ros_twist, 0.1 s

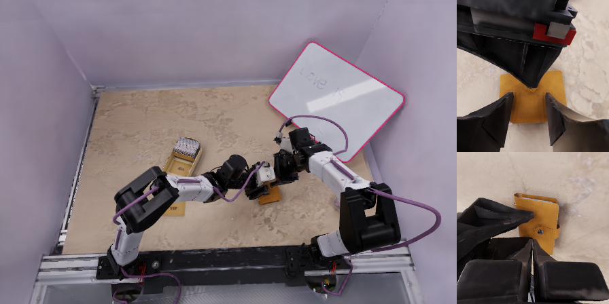R 252 -184 58, 17 45 -88, 13 -89 -43, 0. L 248 -161 39, 10 -90 -43, -99 -10 -3, 50. Camera -86 -27 938, 47 0 -88, -4 -100 -2

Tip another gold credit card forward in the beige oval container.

right_twist: {linear: {x: -0.006, y: 0.000, z: -0.004}, angular: {x: 0.00, y: 0.00, z: 0.00}}
right_gripper: {position: 0.000}
left_twist: {linear: {x: 0.000, y: 0.000, z: 0.000}, angular: {x: 0.00, y: -0.02, z: -0.05}}
left_gripper: {position: 0.050}
